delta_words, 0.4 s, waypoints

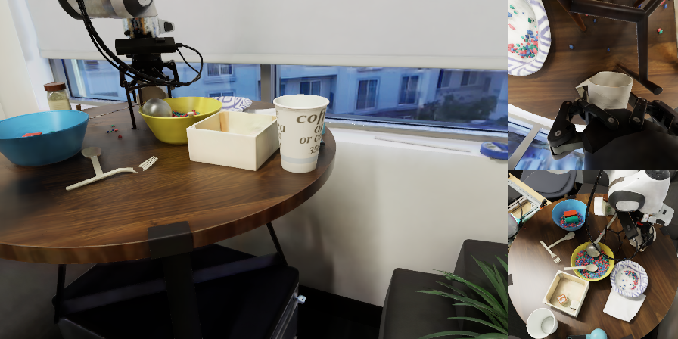R -284 216 929, -2 99 12, -97 1 -23, 88. Camera 245, -1 42 91, 100 2 0

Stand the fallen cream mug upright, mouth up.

R left 1 up 1 away 1 tipaway 0 close 48
